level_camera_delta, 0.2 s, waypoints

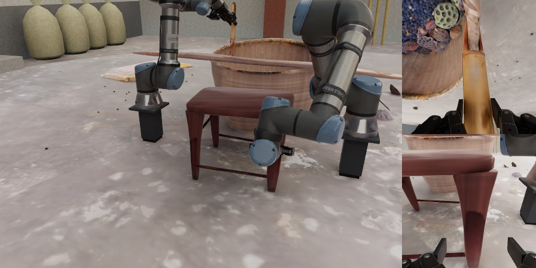R 250 510 1014, 30 39 87, 94 0 -33, 88. L 208 168 2171, 59 70 40, -58 3 81, 45. Camera 748, -1 40 91, 100 3 0

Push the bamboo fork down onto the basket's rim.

R500500500500500500500 L496504497503500496460
